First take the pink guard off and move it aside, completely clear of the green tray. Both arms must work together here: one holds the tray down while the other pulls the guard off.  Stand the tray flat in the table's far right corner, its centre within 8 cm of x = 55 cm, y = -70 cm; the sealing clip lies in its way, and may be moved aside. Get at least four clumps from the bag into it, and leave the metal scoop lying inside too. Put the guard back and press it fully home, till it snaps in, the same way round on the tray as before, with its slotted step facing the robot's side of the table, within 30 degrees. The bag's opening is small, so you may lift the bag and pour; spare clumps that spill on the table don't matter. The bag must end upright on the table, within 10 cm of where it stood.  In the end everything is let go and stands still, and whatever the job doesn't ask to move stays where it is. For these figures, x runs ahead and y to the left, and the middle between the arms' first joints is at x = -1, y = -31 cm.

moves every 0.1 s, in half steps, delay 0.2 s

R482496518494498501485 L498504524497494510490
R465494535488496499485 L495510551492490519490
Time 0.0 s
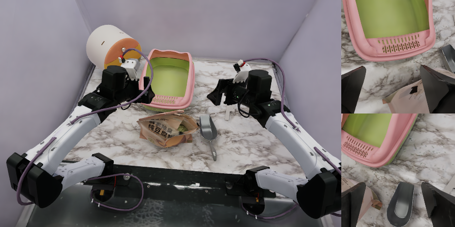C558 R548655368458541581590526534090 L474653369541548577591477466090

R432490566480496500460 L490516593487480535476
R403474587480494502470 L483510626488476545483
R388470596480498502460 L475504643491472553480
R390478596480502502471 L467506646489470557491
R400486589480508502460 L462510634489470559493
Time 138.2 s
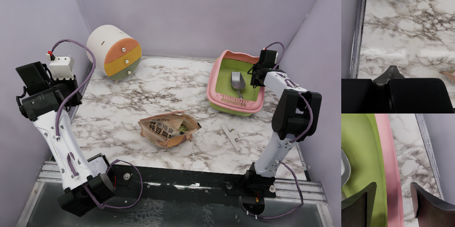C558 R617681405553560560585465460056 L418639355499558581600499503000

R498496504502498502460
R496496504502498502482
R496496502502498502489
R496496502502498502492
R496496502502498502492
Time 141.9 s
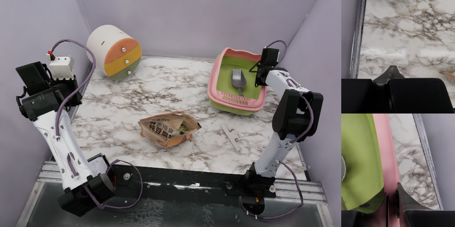C558 R618678405553560560585465460010 L418639355499558581600499503000

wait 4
R508502501
R516504501
R528502501
R542502502500498500492
R549502504
R551504505498494498492
R547506508498492498492
R541512510496488498492
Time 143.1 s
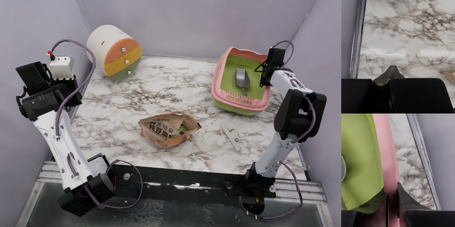C558 R625677404554560559584467458010 L418639355499558581600499503000

R537522513496488498492
R531532511494488499492
R525538512494490499492
R517544513492490501492
R513546511492490501492
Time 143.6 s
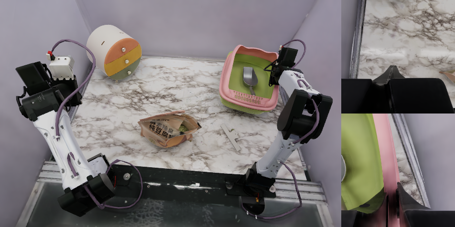C558 R634675404553558561585467459010 L418639355499558581600499503000

R509548511492490501492
R509546509494492501492
R505548508494492501492
R503554506492494501492
R500556504490494501492
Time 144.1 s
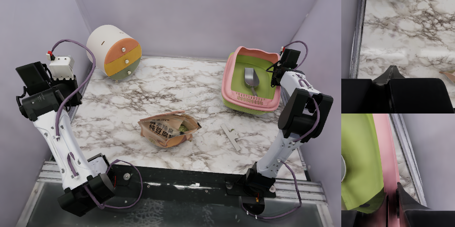C558 R636676405552557563585467460010 L418639355499558581600499503000

R498558500488494501492
R496558496488494503492
R496554496488494503492
R496554496488494503492
R495554494488496503492
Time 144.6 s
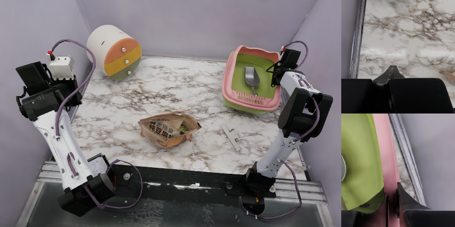C558 R636677406552557564585467460010 L418639355499558581600499503000

R495552492488496503492
R495542490488496501492
R497526490492498501492
R497518492494500501492
R497514492
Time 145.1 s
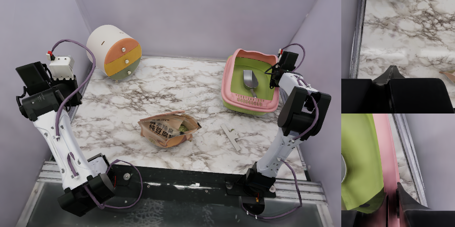C558 R636681406551559563586466463010 L418639355499558581600499503000

R499508494
R500506496
R500506496
R500506496
R499506494
R501506494
R499506494
R502506496
R500506496
R500506496
R500506496
R500506496498500502540
R500506496498500502540
R499506494496498500540
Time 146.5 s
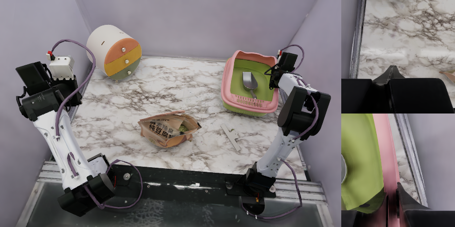C558 R636682406550559563586467462014 L418639355499558581600499503000

R497512490492498501510
R497514488490498501506
R497512488490498501500
R497512488490498501500
R497510490492498501500
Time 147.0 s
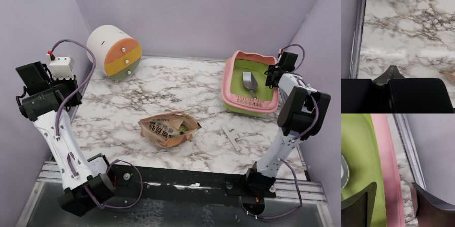C558 R636682407550558564586468461055 L418639355499558581600499503000

R499508494494498499500
R490466499
R480428502
R470388503
R465352507506500497500
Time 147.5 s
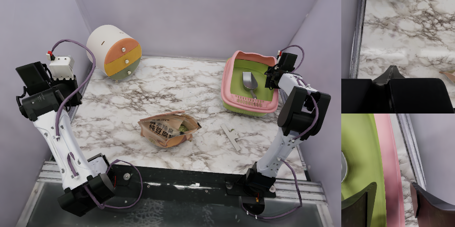C558 R635683404549563560587467464055 L418639355499558581600499503000

R453336486508502495500
R448330461506504497500
R464368457506506497500
R465366447506508497500
R462370439504508498500
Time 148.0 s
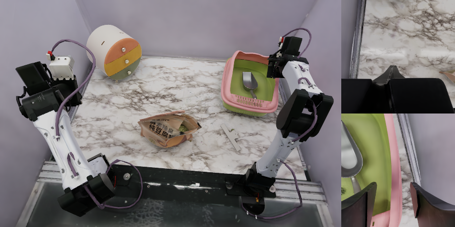C558 R628660404547562562588467467055 L418639355499558581600499503000

R467398449504508498500
R475418464506506497500
R490444475508506497500
R497462486506508497500
R499464492508506497500
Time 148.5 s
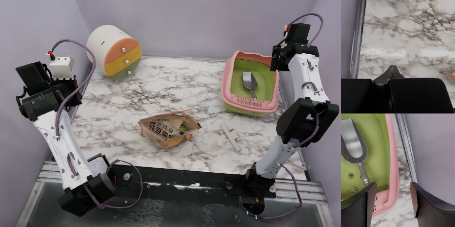C558 R623648398547563561588466467055 L418639355499558581600499503000

R499460494510506495500
R500462498512506495500
R498466498510504497500
R498474500508502497500
R500484502
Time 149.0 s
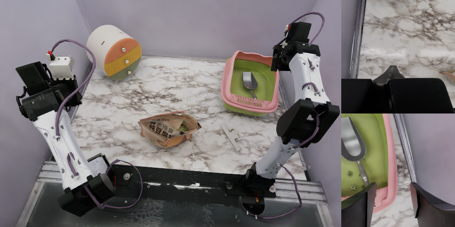C558 R623645397550562561587466464055 L418639355499558581600499503000

hold
R500506502
R500506504
R498506504
R498506504
R500506502
R500506502
R500506502
R500506502
R500506502
R500506502
R500506502
R500506500
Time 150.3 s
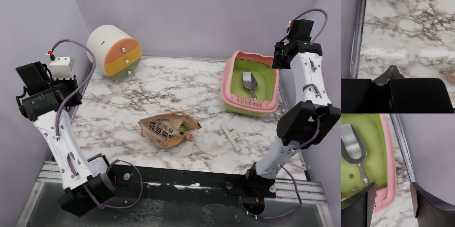C558 R623643397550560562586466463055 L418639355499558581600499503000

R500508500
R500508500
R500508500
R500508500
R500508500
R500506500
R500504500
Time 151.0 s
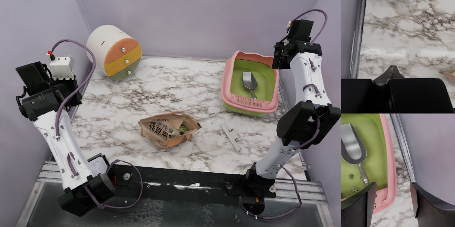C558 R623643397550560562586466463055 L418639355499558581600499503000

done
